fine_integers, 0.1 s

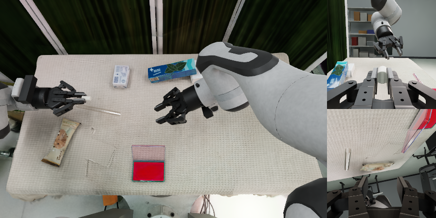R 430 19 164, -28 81 -52, -96 -18 22, 42. L 463 296 182, 4 -100 4, -100 -4 2, 13. Camera 172 -2 859, 37 2 -93, 6 -100 1
42965,1933,16413,-17535,16439,11877,4218,46325,29643,18219,12179,-11455,12488,1285

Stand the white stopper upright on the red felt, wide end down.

42576,1358,16088,-16400,15480,12179,4224,45140,24595,17859,12528,-11746,12516,273
